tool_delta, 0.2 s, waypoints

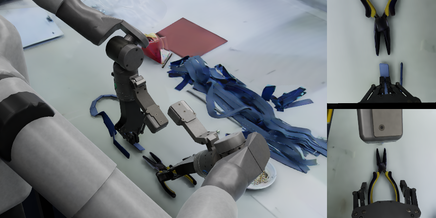R 25 828 806, -44 71 56, 79 0 62, 71. L -75 856 932, 5 100 -7, -78 0 -62, 5. Camera 871, 0 63 78, 100 0 0

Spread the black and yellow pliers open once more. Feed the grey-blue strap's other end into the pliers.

R494498510500500500501 L517502503500500500495
